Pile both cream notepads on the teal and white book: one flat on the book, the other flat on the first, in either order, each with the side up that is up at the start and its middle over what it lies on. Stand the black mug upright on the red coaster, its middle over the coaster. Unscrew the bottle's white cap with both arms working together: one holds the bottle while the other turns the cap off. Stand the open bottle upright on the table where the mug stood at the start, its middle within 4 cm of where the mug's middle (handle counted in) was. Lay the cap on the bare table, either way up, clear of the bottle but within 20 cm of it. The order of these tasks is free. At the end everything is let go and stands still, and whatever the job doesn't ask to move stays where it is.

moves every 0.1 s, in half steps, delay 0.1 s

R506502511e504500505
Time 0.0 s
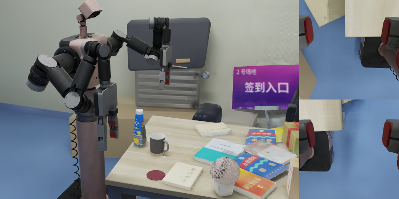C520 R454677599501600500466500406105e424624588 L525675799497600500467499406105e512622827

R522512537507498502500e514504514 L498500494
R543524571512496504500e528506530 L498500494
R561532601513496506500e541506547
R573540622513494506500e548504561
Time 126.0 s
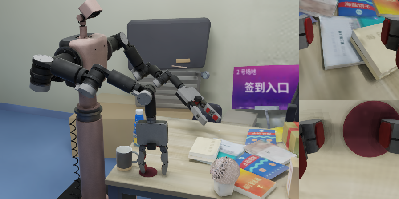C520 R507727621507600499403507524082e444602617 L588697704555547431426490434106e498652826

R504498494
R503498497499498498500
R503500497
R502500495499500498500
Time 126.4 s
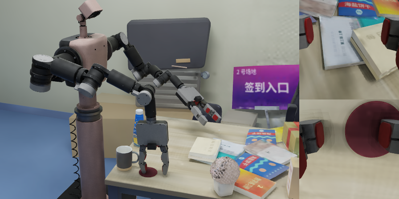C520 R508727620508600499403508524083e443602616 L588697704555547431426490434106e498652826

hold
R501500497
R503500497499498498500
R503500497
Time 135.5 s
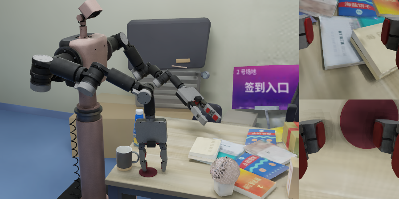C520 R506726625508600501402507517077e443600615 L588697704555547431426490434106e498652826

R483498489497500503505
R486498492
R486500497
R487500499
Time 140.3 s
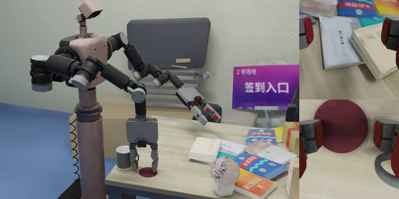C520 R494726624506600500402506517080e439592609 L588697704555547431426490434106e498652826

hold
hold
hold
hold
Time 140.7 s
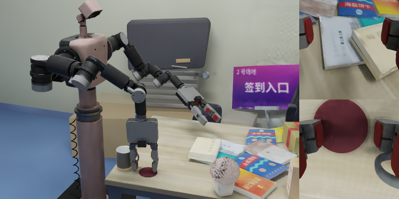C520 R494726624506600500402506517081e439592609 L588697704555547431426490434106e498652826

hold
hold
hold
hold
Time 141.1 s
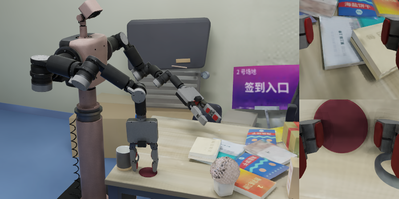C520 R494726624506600500402506517082e439592609 L588697704555547431426490434106e498652826

hold
hold
hold
hold
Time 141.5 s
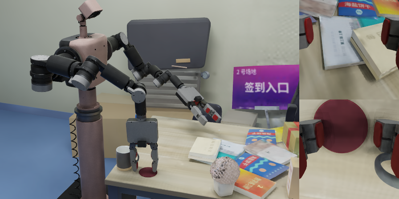C520 R494726624506600500402506517082e439592609 L588697704555547431426490434106e498652826

hold
hold
hold
hold
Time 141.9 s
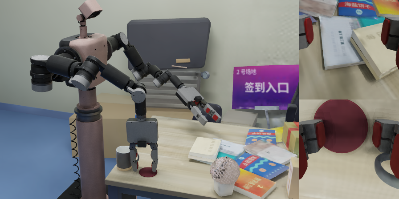C520 R494726624506600500402506517080e439592609 L588697704555547431426490434106e498652826

hold
hold
hold
hold
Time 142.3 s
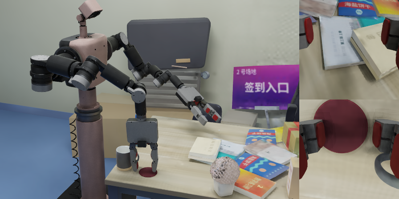C520 R494726624506600500402506517078e439592609 L588697704555547431426490434106e498652826

hold
hold
hold
hold
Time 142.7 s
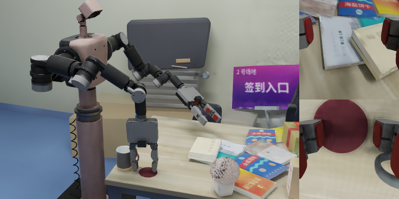C520 R494726624506600500402506517079e439592609 L588697704555547431426490434106e498652826

hold
hold
hold
hold
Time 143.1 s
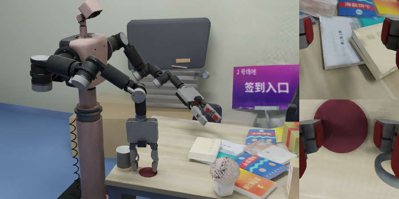C520 R494726624506600500402506517081e439592609 L588697704555547431426490434106e498652826

hold
hold
hold
hold
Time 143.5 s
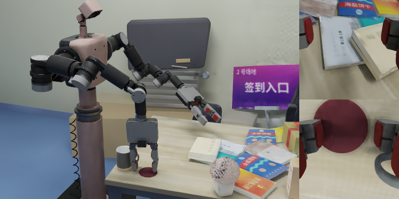C520 R494726624506600500402506517082e439592609 L588697704555547431426490434106e498652826

hold
hold
hold
hold
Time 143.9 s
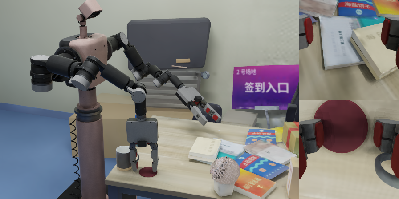C520 R494726624506600500402506517082e439592609 L588697704555547431426490434106e498652826

hold
hold
hold
hold
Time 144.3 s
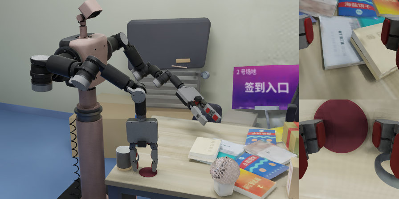C520 R494726624506600500402506517079e439592609 L588697704555547431426490434106e498652826

hold
hold
hold
hold
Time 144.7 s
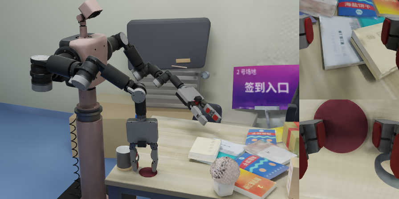C520 R494726624506600500402506517079e439592609 L588697704555547431426490434106e498652826

hold
hold
hold
hold
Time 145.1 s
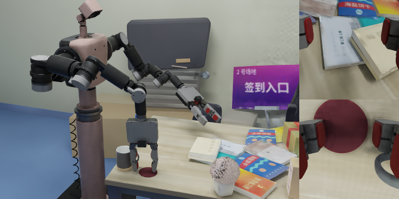C520 R494726624506600500402506517078e439592609 L588697704555547431426490434106e498652826

hold
hold
R502502499
R503502501
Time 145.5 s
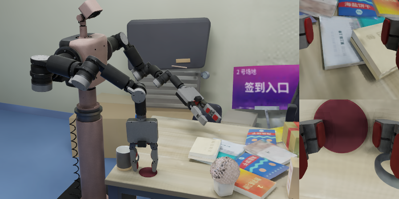C520 R495726624506600500402506517078e439592609 L588697704555547431426490434106e498652826

R504502500
R506502500
R504502499
R504502500
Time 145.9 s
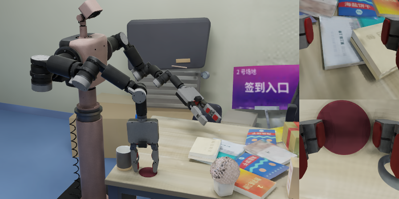C520 R495726623506600499402506517078e439592609 L588697704555547431426490434106e498652826

hold
R503502501
R504502499
R506502500500502500500
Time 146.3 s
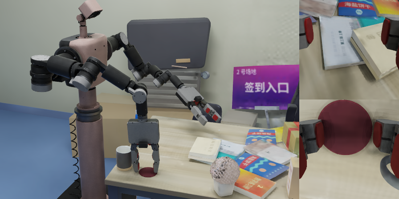C520 R496727623506600499402506517080e440593610 L588697704555547431426490434106e498652826

R504502500
R504502500
R504502500
hold
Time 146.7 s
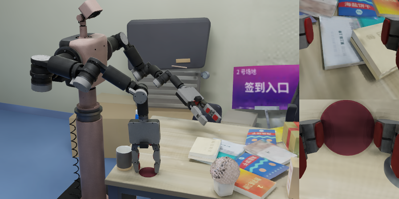C520 R497727623506600499402506518082e440594610 L588697704555547431426490434106e498652826

R500502500
R500504500
R500506500
R500506500
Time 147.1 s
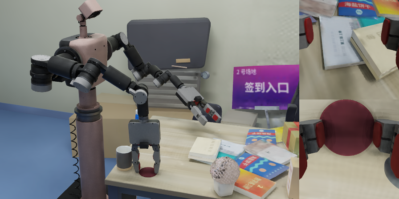C520 R497727623506600499402506518081e440594610 L588697704555547431426490434106e498652826

R500504500
R500504500
R500500500
R500500500
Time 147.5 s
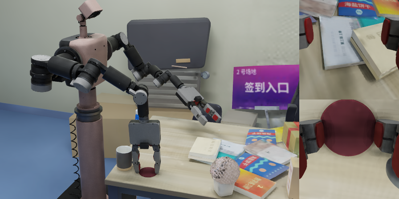C520 R498728623506600499402506517082e440595610 L588697704555547431426490434106e498652826

R495510498
R497504499
hold
hold
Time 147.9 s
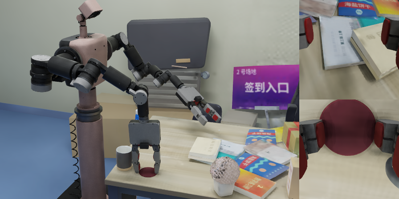C520 R497728623506600499402506517081e440595611 L588697704555547431426490434106e498652826

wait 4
R501500502
R500500500
R504500499
R508500497
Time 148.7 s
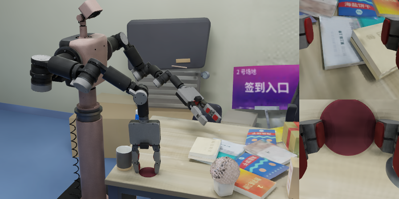C520 R498728623506600499402506518080e441595611 L588697704555547431426490434106e498652826

R509500497
R510502498
R510502498
R508500497
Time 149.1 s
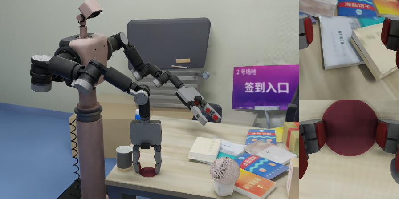C520 R499728623506600499402506518081e441596612 L588697704555547431426490434106e498652826

R506500498
R506500498
R506500498
R506500498
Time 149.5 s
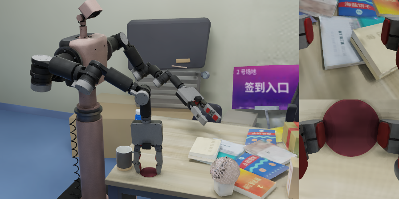C520 R500728623506600499402506518081e442597612 L588697704555547431426490434106e498652826

R506500500
R506502500
R506502498
R506500498
